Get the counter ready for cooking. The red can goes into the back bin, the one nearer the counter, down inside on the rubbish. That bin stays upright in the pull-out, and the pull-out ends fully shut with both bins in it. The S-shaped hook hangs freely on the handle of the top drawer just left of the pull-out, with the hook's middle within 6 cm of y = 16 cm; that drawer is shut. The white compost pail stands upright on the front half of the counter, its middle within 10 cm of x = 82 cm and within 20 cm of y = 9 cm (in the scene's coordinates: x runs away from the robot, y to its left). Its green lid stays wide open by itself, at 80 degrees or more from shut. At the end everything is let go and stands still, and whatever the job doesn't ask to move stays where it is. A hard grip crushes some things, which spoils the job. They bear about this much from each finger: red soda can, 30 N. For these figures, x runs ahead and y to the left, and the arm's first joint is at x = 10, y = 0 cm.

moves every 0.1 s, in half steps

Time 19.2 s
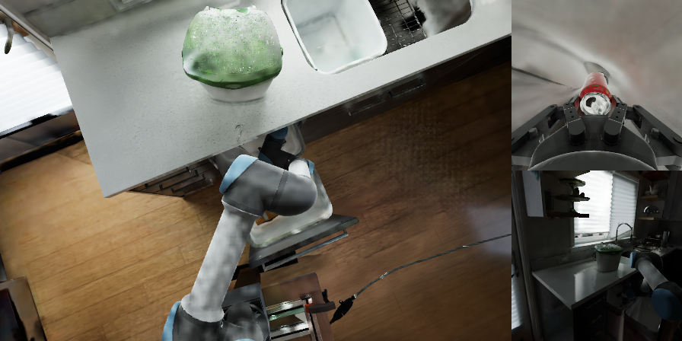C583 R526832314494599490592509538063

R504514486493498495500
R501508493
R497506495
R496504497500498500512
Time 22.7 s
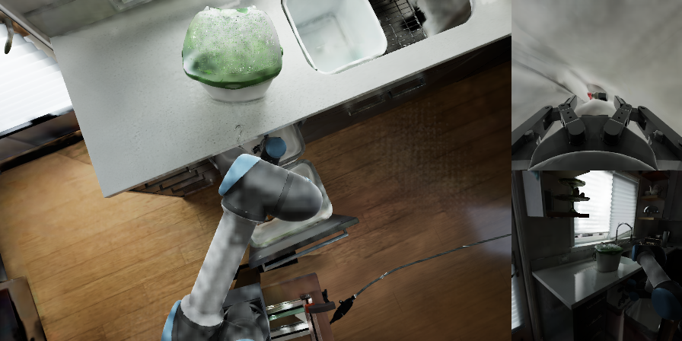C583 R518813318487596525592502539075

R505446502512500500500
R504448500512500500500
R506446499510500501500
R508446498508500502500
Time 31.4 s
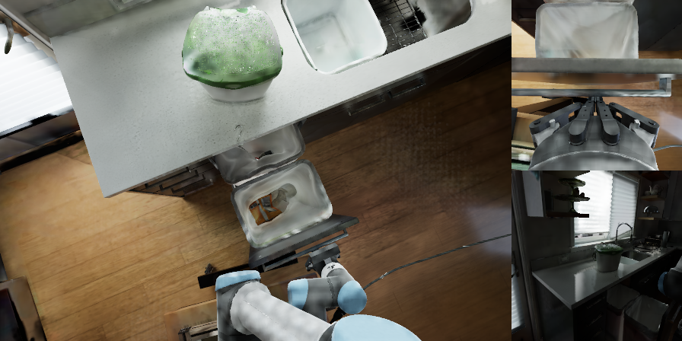C583 R563754206489596524592501538001

R491502528504498500499
R487502535
R485502543505498502499
R482502546505500502499
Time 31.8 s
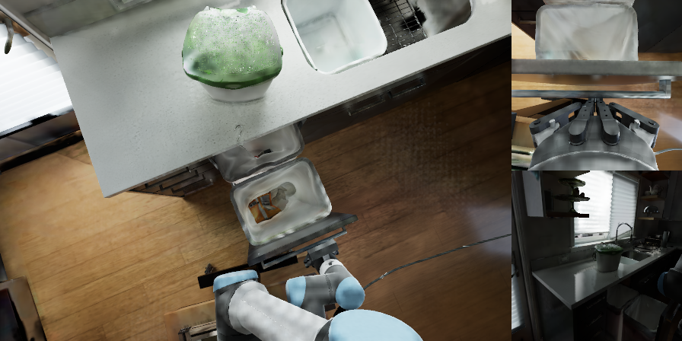C583 R562754209489596525592500539001

R482502549505500502499
R480500550506500503499
R480500550506500503499
R482500549506500503499
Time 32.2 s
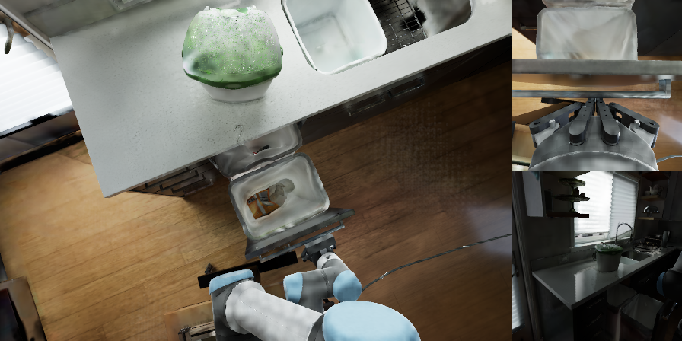C583 R559754214488595527592500538001

R480500550505498502499
R480500550505498502499
R481500552505498502499
R479500553505500502499
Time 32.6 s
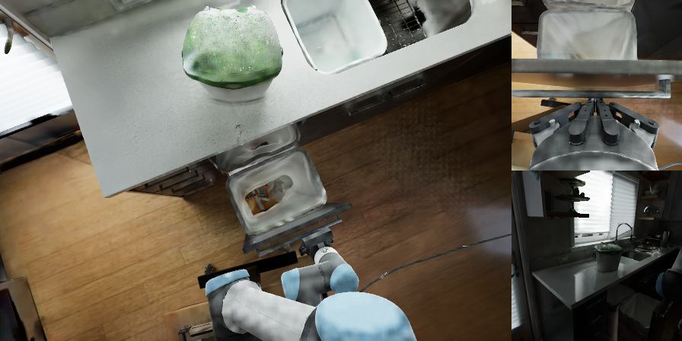C583 R557754220487595529592501539001

R479500553505500502499
R479500553508500502499
R479500553508500502499
R480500550508500502499
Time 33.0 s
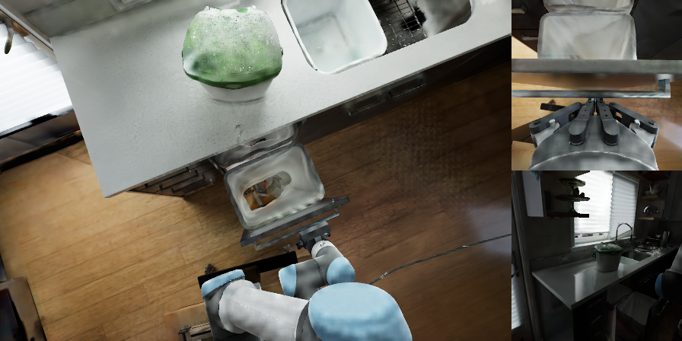C583 R555754225487594531592500538001

R480500550505498502499
R480500550505498502499
R480500550505498502499
R478500551505498502499
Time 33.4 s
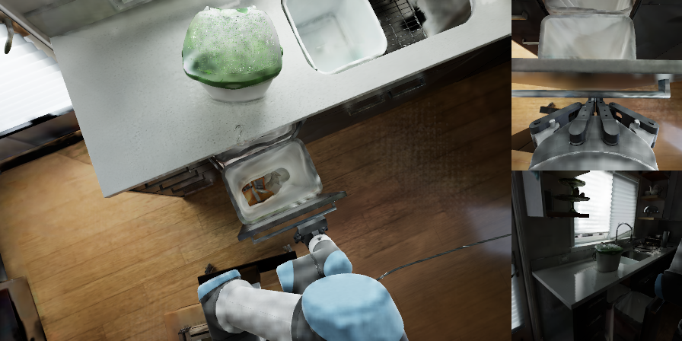C583 R553754231486594532592500539001

R479500553506500503499
R479500553506500503499
R479500553506500503499
R480500550506500503499
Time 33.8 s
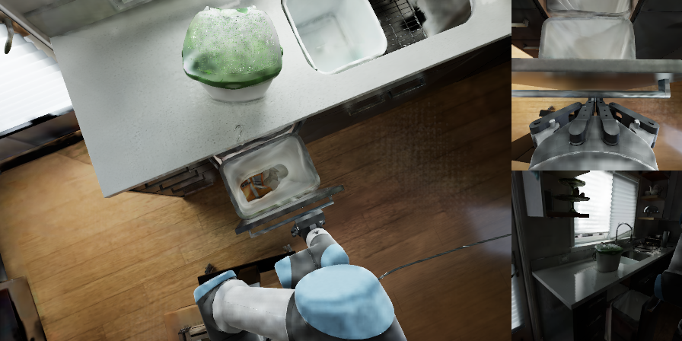C583 R550754236485593534592501539001

R480500550505500502499
R480500550507498501499
R478500551507498501499
R479500553507498501499
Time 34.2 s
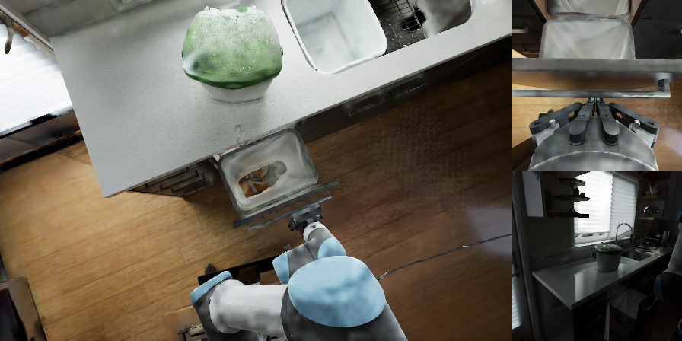C583 R548754241485592536592500539001

R479500553506498503499
R478500551506500503499
R480498550506500503499
R480498550505500502499
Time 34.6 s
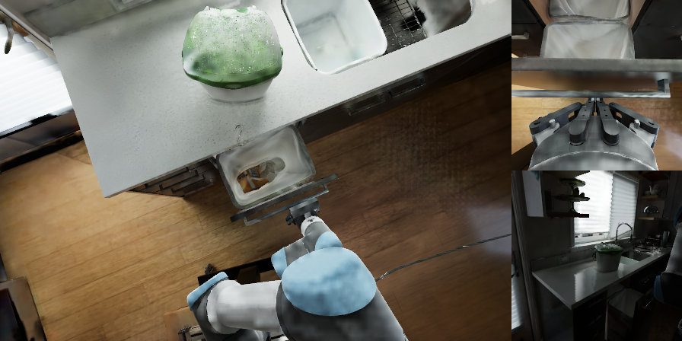C583 R546754247484591538592501539001

R478498551505500502499
R478498551505498502499
R477498554505498502499
R478500551505498502499
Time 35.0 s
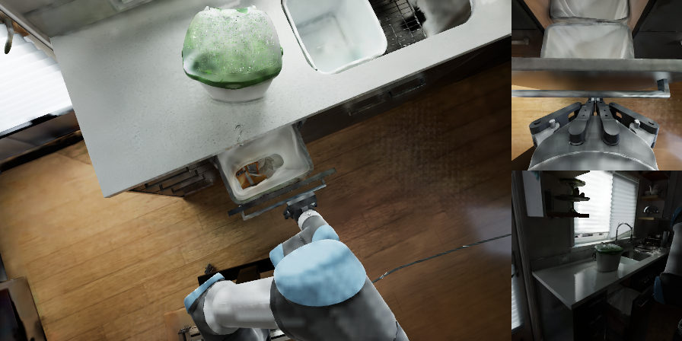C583 R544754252483591539592500539001

R478500551506498503499
R478498551508500502499
R478498551506500503499
R479498553505500502499
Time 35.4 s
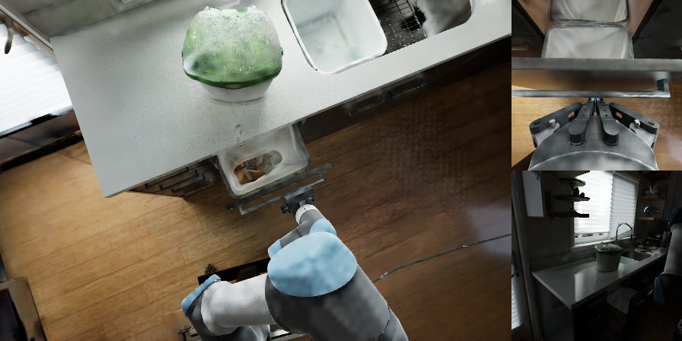C583 R541754257482590541592501538001

R477498554505498502499
R477498554505498502499
R477498554507498501499
R478498551507498501499
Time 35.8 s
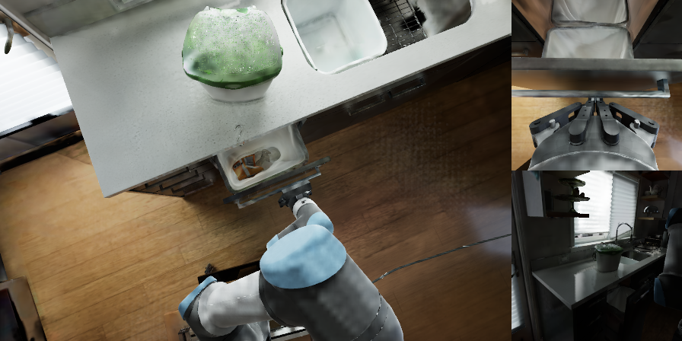C583 R539754263482589542592501539001

R476498552507500501499
R476498552505500502499
R477498554506500503499
R477498554506498503499
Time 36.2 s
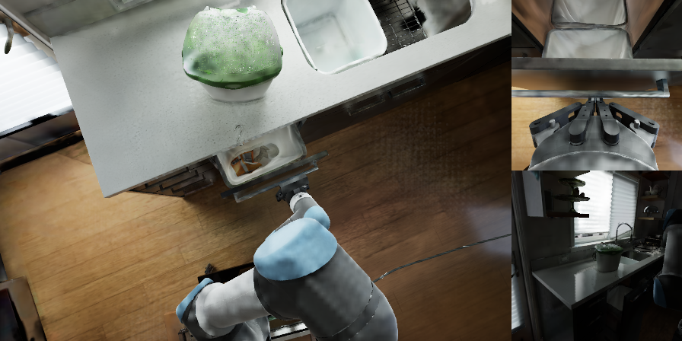C583 R537754268482588544592500538001

R477498554506498503499
R477498554505498502499
R477498554505498502499
R478498551505498502499
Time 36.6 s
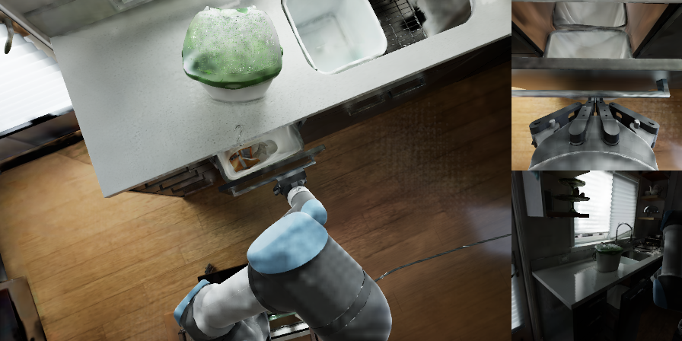C583 R535754274481587545592501539001

R478498551505498502499
R478498551505500502499
R476498552505500502499
R476498552507500501499
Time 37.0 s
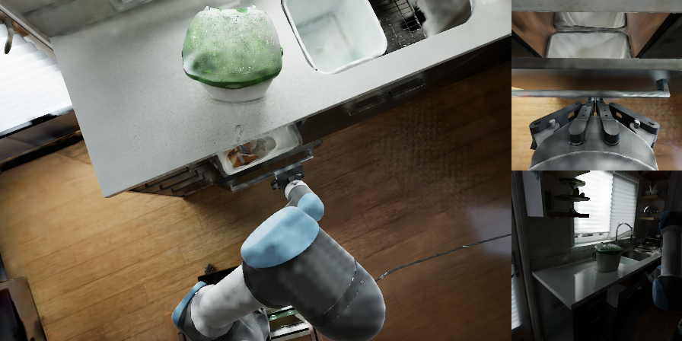C583 R532754279480587546592501538001

R476498552507498501499
R476498552508498502499
R476498552506498503499
R476498552506498503499
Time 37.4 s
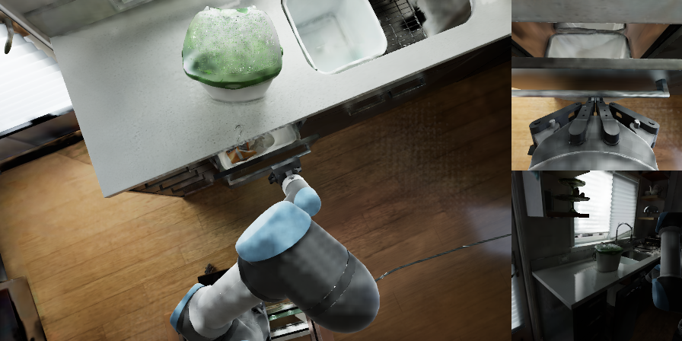C583 R530754285480585548592500538001

R476498552505498502499
R476498552
R476498552505500502499
R476498552
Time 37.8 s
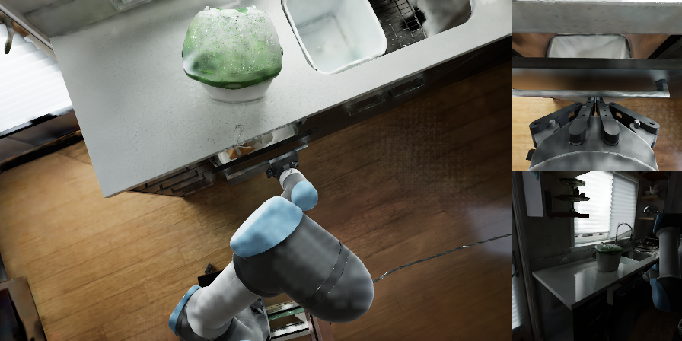C583 R528754290479585549592500538001

R481498540
R483498539505498502499
R484496537
R483496535
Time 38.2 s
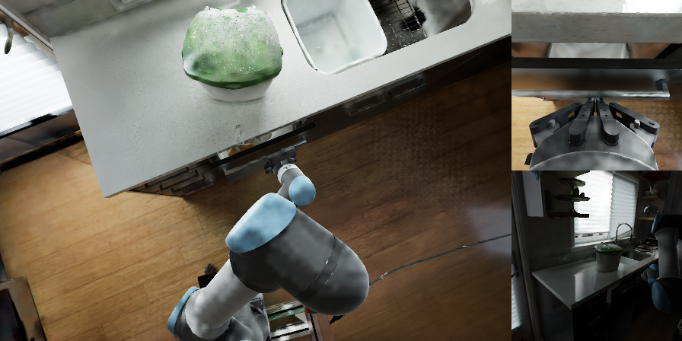C583 R526754294479584550592500538001

R483496535
R485496534505498502499
R484496532
R485496531
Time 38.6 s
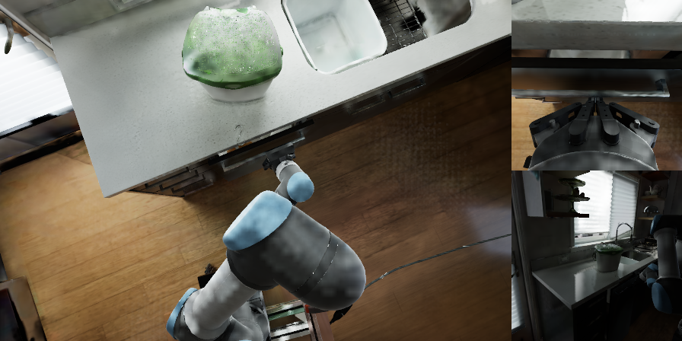C583 R525754297478583551592500539001

R486496528
R488496527
R487496526
R488496523
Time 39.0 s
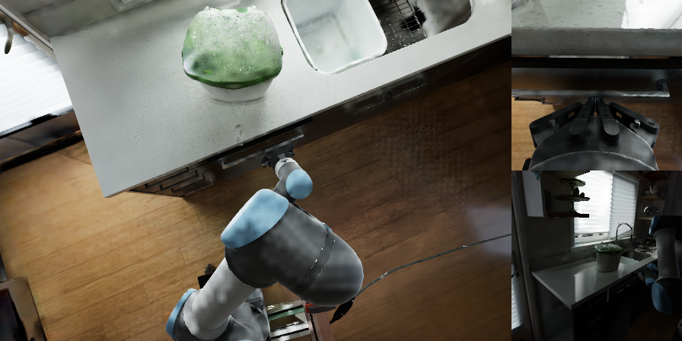C583 R524754300478583551592500539001

R489496522
R488496520504500500499
R490496519
R492496518
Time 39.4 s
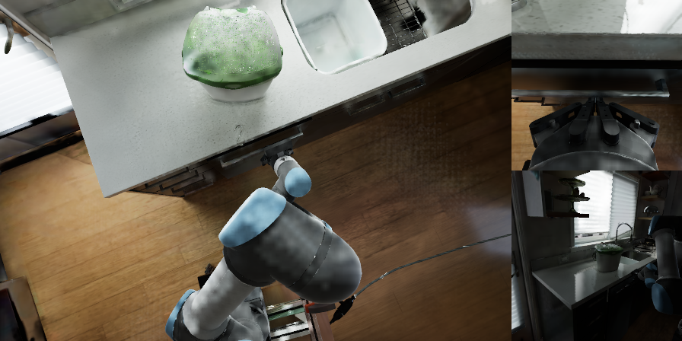C583 R523754301478583552592500538001

R491496517
R491496517
R491496517
R491496517
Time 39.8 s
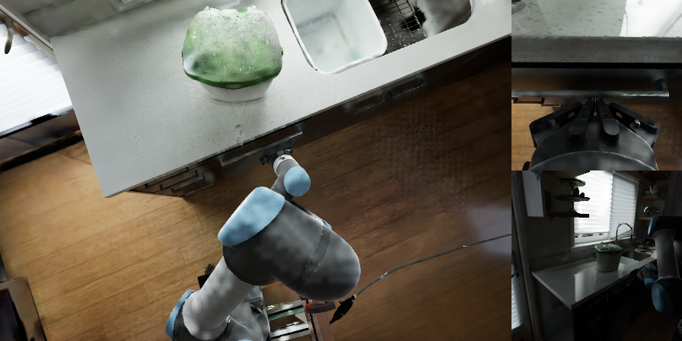C583 R523754302479583552592500538001

R491496517
R491496517
R493496516
R492496514
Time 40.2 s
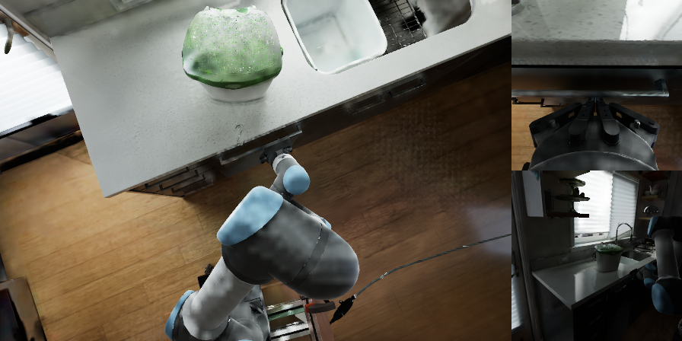C583 R522754303479583552592500538001

R492496514
R492496514
R492496514
R492496514
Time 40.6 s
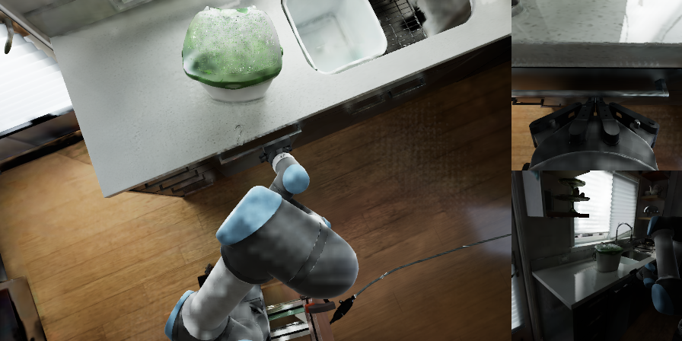C583 R522754304479583552593500538001

R492496511
R494496510
R494496510
R493496508
R495498507
